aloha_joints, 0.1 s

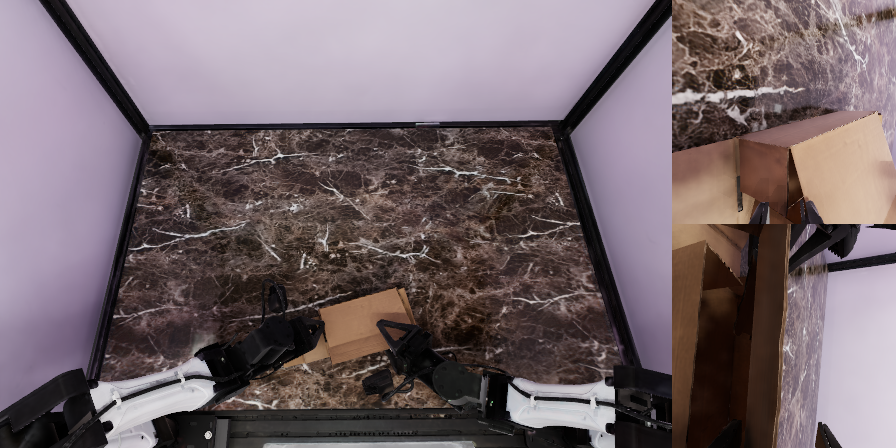R joints 78 97 27 49 26 -69, 180 -31 101, 65 69 -33, 37 10 92, 42. L joints -58 85 26 18 -3 -79, 197 102 60, 44 -62 -65, 19 -65 74, 15. Camera 40 58 908, 42 0 -91, -1 -100 -1
[-1.004, 1.478, 0.449, 0.319, -0.046, -1.377, 0.17, 1.367, 1.700, 0.471, 0.854, 0.446, -1.206, 0.45]

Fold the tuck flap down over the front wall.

[-1.004, 1.539, 0.450, 0.371, -0.029, -1.355, 0.16, 1.367, 1.700, 0.471, 0.854, 0.446, -1.206, 0.45]
